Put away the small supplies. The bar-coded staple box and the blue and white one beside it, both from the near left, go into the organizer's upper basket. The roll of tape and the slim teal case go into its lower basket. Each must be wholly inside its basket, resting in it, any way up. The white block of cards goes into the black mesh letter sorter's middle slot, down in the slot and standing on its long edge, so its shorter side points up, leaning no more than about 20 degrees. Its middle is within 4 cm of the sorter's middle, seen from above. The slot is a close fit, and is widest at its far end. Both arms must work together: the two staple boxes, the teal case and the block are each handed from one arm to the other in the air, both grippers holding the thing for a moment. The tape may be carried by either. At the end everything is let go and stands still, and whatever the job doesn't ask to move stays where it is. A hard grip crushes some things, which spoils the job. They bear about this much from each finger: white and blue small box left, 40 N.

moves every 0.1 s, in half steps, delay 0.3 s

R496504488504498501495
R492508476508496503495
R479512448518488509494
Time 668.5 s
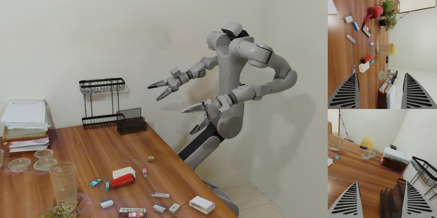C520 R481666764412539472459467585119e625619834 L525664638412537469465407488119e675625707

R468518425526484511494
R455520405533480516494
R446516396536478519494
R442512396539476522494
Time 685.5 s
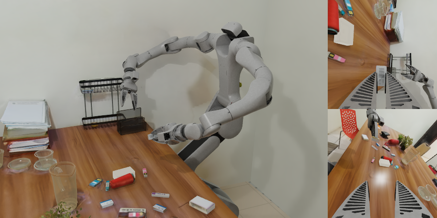C520 R452674723508553415412463469071e519616831 L484683655439531573487405530021e599608606

R563484402465474462500 L465462615535514532500e432586554
R545492429477482475500 L472468601531512526500
R528498457490490488500 L476470585523510523500
R512496483495494496500 L478474554515506516500
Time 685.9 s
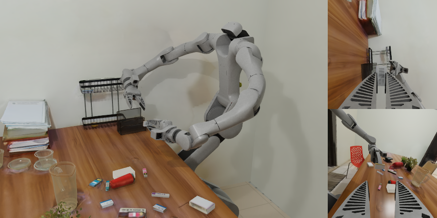C520 R465670706532524408409480463071e514628817 L478676677444499583511401506021e589622612

R502488490496496501500 L485484535509504510500
R498488495 L493492514504502506500
R499490496 L496496505
R501494498
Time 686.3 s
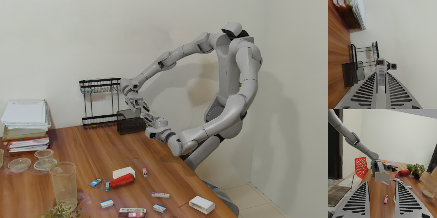C520 R469671701536517408409484461071e511631808 L474672689449483584522403494021e579630619

R503496499
R503498499
hold
hold
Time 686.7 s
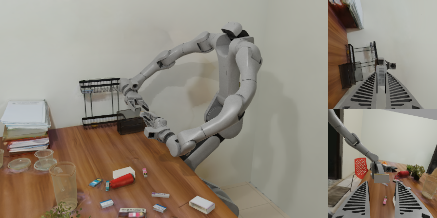C520 R469670701537516408410483461071e510629808 L474671690449482584523403493021e578631620

hold
hold
hold
hold
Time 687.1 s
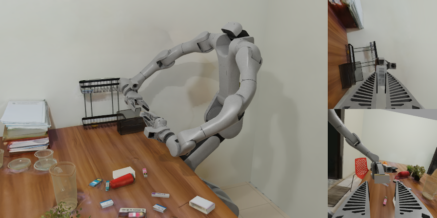C520 R469670700537516409410483460071e509628807 L474671690449482584523403493021e578631620

hold
hold
R501500496
R503500492
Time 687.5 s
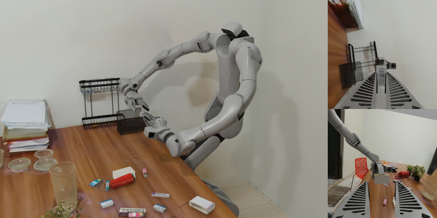C520 R469670700537516409410483460071e509628807 L474671690449482584523403493021e578631620

R510504478
R514508462502498501500
R520510456
R519508454
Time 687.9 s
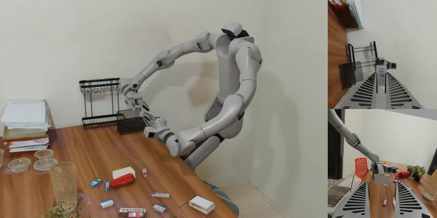C520 R469670699537516408410483461071e509628807 L474671690449482584523403493021e578631620

R517508466
R513508477
R507508488502500501495
R505508493502500501495
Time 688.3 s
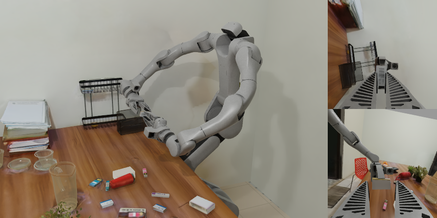C520 R473671690538516409410482459071e508628805 L474671690449482584523403493021e578631620

R503506497500500500494
R503506499500500500494
R502504501502500501494e497494501
R502504501503500499494
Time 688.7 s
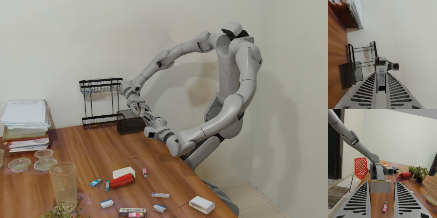C520 R473671689538517409410482459065e508628805 L474671690449482584523403493021e578631620

R498498499500500500494
R496500501500502500494
R500502500500500500494
R500502500500500500494
